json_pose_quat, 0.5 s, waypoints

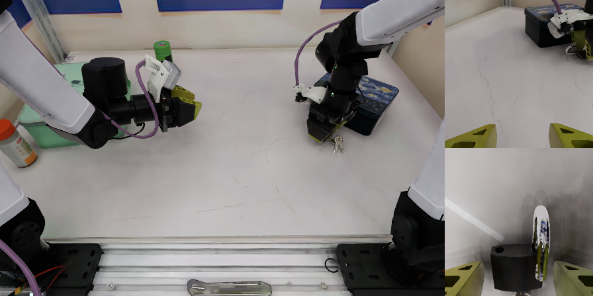R 314 -259 14, -1 1 -100, 64 -77 -1, 44. L 324 56 110, 47 -85 -23, -87 -49 1, 32. Camera -150 -21 477, 67 2 -74, 1 -100 -3
{"right": {"position": [0.314, -0.259, 0.014], "rotation": [0.005, -0.941, -0.338, 0.004], "gripper": 0.044}, "left": {"position": [0.324, 0.056, 0.110], "rotation": [0.320, 0.677, -0.394, 0.533], "gripper": 0.032}}

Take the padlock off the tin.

{"right": {"position": [0.315, -0.258, 0.018], "rotation": [0.004, -0.941, -0.338, 0.000]}, "left": {"rotation": [0.320, 0.678, -0.394, 0.532]}}
